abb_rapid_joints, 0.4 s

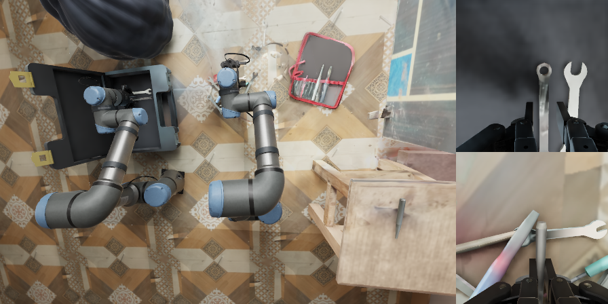R joints 102 -59 100 -131 -90 3, 573 -27 14, 0 0 -100, 14 -99 0, 9. L joints 101 -76 119 -134 -89 -92, 455 500 43, 0 0 -100, 98 20 0, 25. Camera 470 -143 1175, -21 9 -97, 10 -99 -12
T_ROB_R: MoveAbsJ [101.5,-59.4,100.0,-130.7,-89.7,2.7], vmax, fine, tool0;
T_ROB_R: g_MoveTo 9.1;
T_ROB_L: MoveAbsJ [100.6,-75.6,119.4,-133.6,-89.4,-91.5], vmax, fine, tool0;
T_ROB_L: g_MoveTo 24.8;

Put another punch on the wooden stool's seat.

T_ROB_R: MoveAbsJ [101.4,-60.3,99.6,-129.3,-89.4,2.6], vmax, fine, tool0;
T_ROB_R: g_MoveTo 0.0;
T_ROB_L: g_MoveTo 24.3;
